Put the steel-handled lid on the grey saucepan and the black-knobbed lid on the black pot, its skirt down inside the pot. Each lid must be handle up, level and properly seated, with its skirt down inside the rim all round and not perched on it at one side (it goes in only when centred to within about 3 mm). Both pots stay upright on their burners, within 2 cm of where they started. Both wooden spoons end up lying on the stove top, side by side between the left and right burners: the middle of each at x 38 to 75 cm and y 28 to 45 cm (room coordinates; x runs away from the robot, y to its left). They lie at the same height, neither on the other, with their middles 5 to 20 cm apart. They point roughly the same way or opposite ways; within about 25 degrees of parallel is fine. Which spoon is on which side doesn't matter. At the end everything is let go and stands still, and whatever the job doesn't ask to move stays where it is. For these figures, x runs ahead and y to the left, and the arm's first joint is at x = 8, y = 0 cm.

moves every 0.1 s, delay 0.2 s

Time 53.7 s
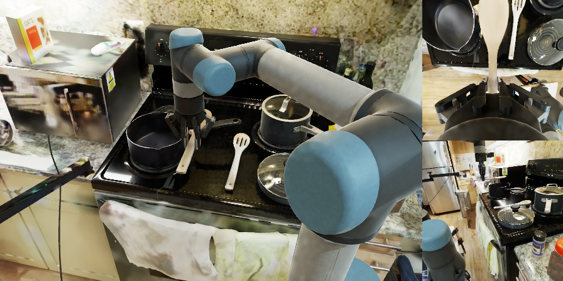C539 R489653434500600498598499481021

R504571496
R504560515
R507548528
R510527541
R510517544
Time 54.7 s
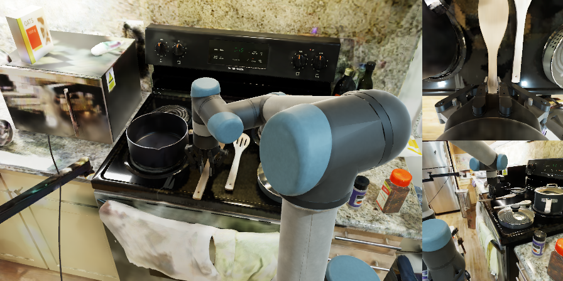C539 R497690452500600500598500479021

R510507548
R507511536
R505516524
R502516510
R501513505
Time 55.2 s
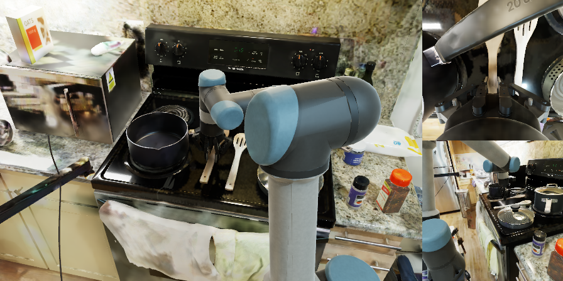C539 R502695471500600500598500479021

R500507501
R500503500
hold
hold
hold
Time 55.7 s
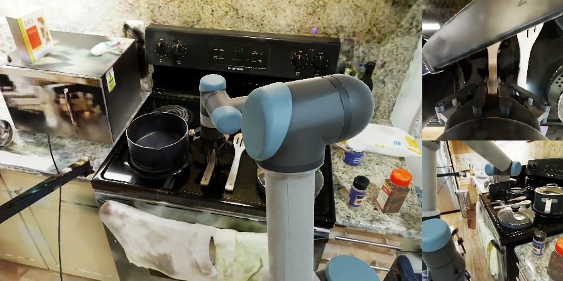C539 R502699473500600500598500479021

R500499500500500500514
R500499500500500500514
R500488500500500500514
R500476500500500500508
R507459498
R513451496
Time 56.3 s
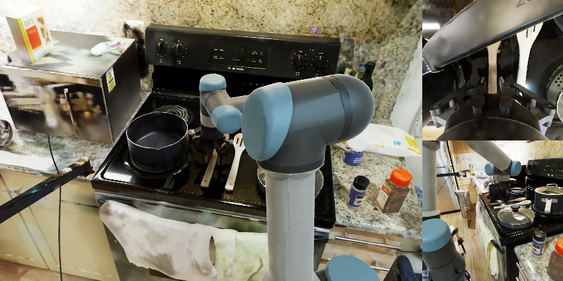C539 R502697472500600500598500479035

R533454489501500500510
R548463484501500500510
R560470479501500500518
R561472479500500500509
R562475477500500500517
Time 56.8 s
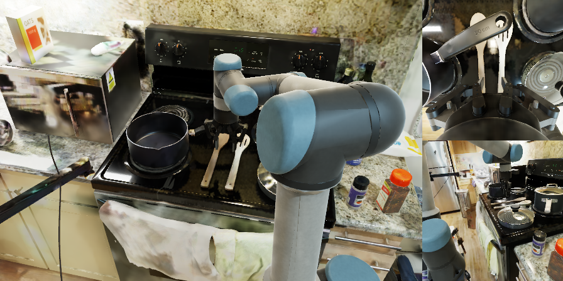C539 R512681469500600500598500479045

R562476477500500500509
R562476477500500500516
R562475477500500500508
R557477479500500500514
R552480480500500500507
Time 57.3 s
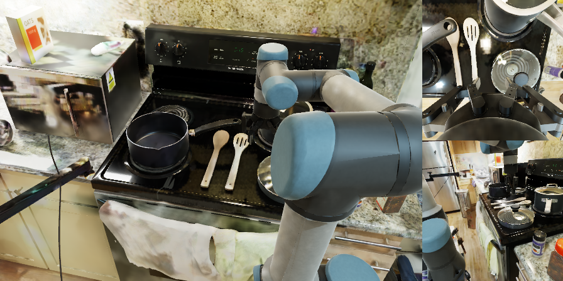C539 R543668458500600500598500479067

R538485485500500500509
R529489489
R513495494
R506498497
hold
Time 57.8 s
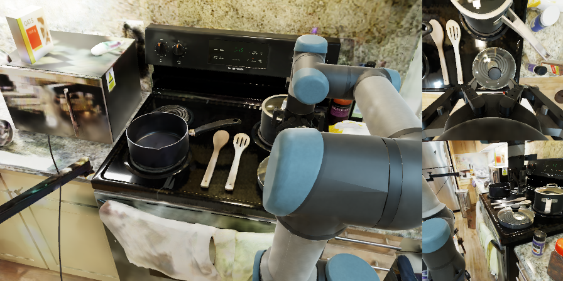C539 R562661451500600500598500479080

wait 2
R499512499
R499525499
R499540500
R499545500
R499541500
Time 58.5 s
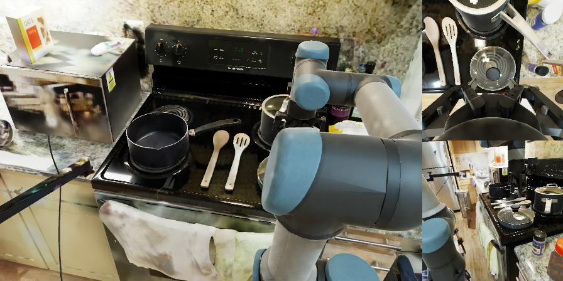C539 R563666450500600500598500479080

R499533500
R499523500
R499519500
R499510500
R499505500
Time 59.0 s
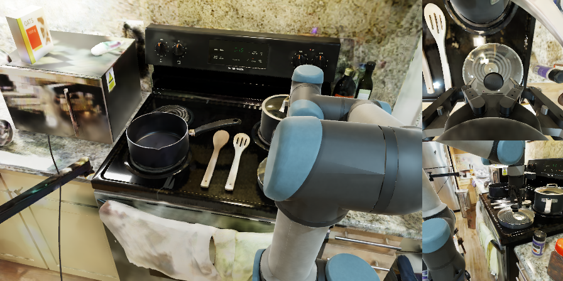C539 R563682451500600500598500479080

hold
hold
R500501500500500500460
R500500500500500500460
R500500500500500500460
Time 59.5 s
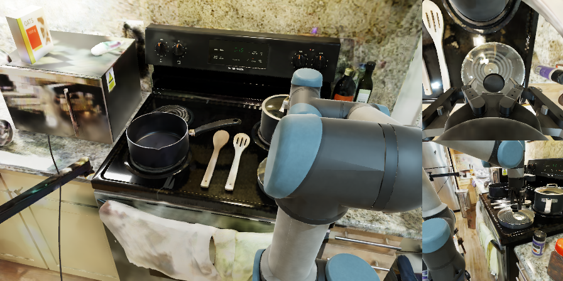C539 R562683450500600500598500479080

R500500500500500500460
R500500500500500500460
R500500500500500500460
R500500500500500500460
hold
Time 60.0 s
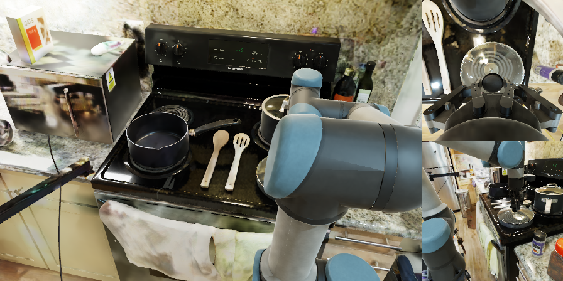C539 R562683450500600500598500479052

R499487500
R497475501
R482458506
R469451512
R455445516
R452445518
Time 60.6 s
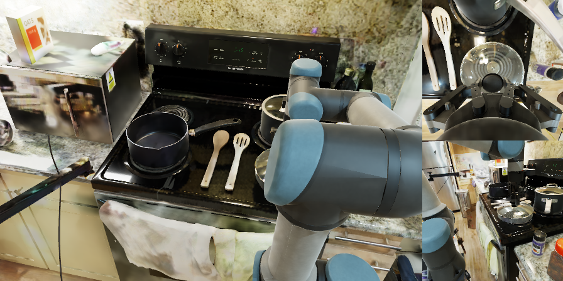C539 R559674451499600500598500479051

R447448519
R446449520
R440458521
R437465522
R432480523
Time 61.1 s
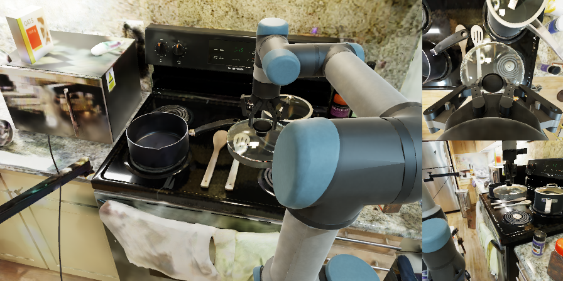C539 R536651459500600500598500479051

R430488524
R429496524
R429497524
R429499524
R429499525
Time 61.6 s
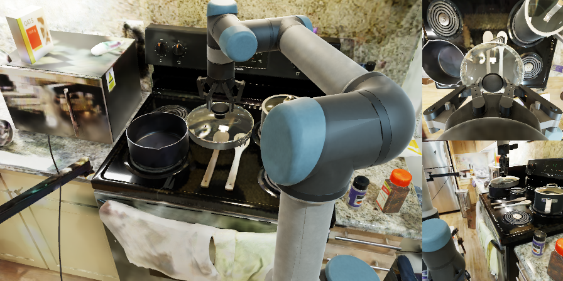C539 R504645470500600500598500479051

R429500525
R429499524
R433499522
R437498521
R453499516
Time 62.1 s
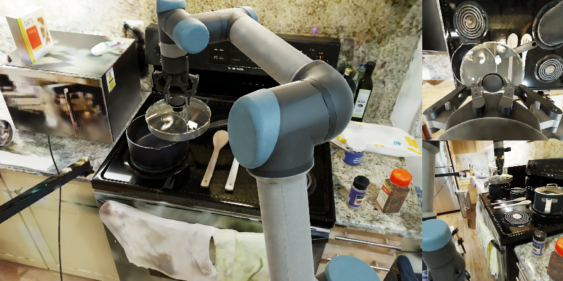C539 R472645480500600500598500479051

R465499512
R484498506
R493498503
R500498500
R500498500
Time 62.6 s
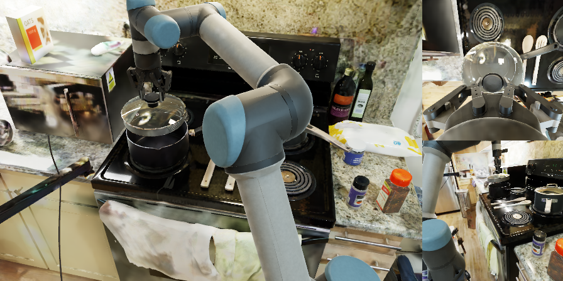C539 R455646486500600500598500479051

R500496501
R500496501
R500497500
hold
hold
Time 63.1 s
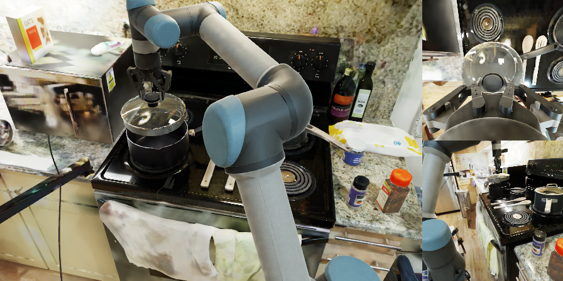C539 R455645486500600500598500479051

R502508501
R503518502
R503523501
R502521501
R501516500
R501513500
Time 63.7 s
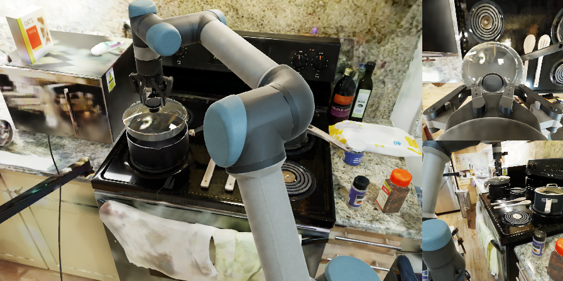C539 R455651487500600500598500479051

R501510500
R501511500
R501513500
R501515500
R501515500
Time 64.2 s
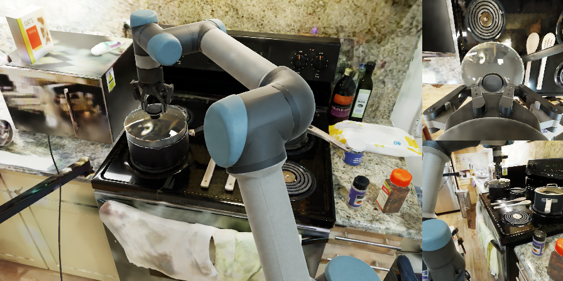C539 R455658487500600500598500479051

R501515500
R501509500
R501504500
hold
hold
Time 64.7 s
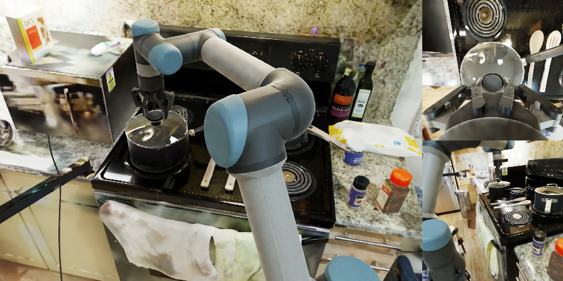C539 R455663487500600500598500479051

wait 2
R501499500500500500524
R501499500500500500524
R501490500500500500527
R500481500500500500520
R504466501500500500513
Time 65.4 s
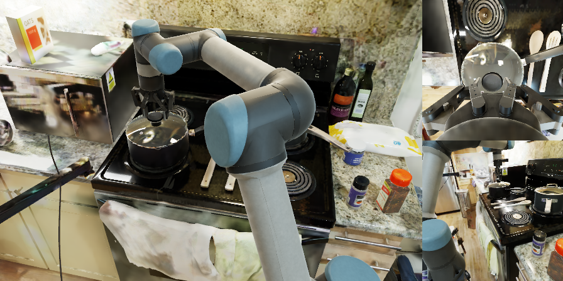C539 R456663487500600500598500479064

R507458501500500500505
R521454504500500500507
R531457506
R539465508
R537471508
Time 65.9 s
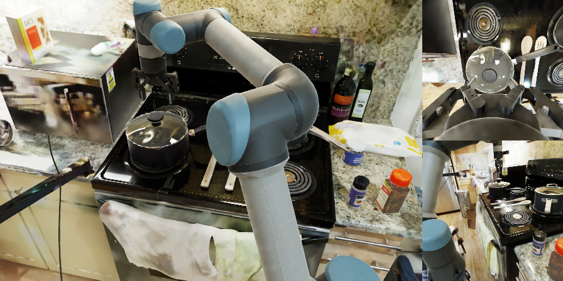C539 R458649487500600500598500479083

R529481506
R521486505
R510493502
R505497501
hold
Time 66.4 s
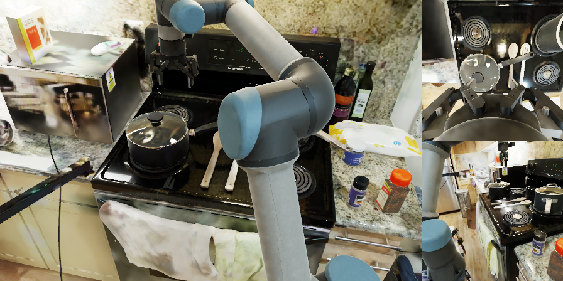C539 R473637490500600500598500479085

hold
hold
hold
hold
hold
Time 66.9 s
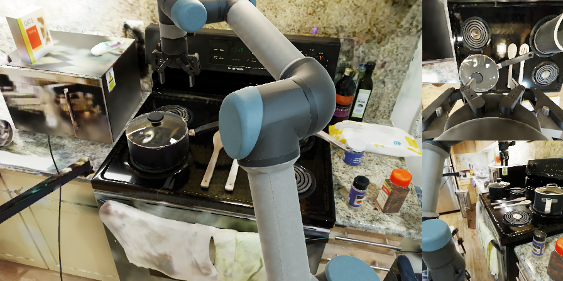C539 R474636490500600500598500479085

hold
hold
hold
hold
hold
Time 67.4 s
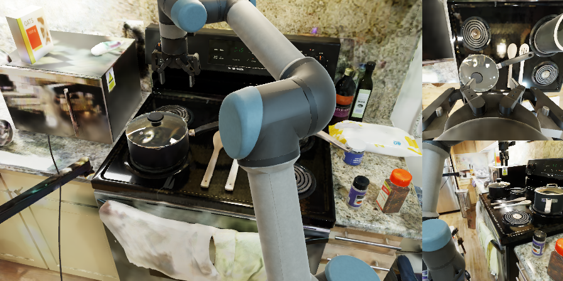C539 R474636490500600500598500479085

hold
hold
hold
hold
hold
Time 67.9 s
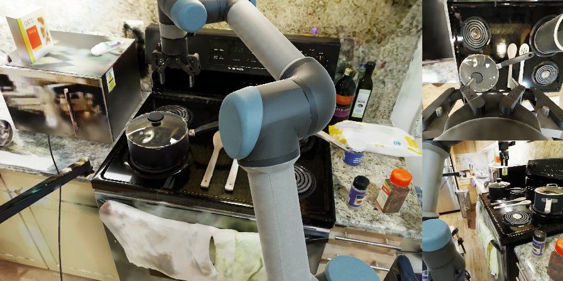C539 R474636490500600500598500479085

done
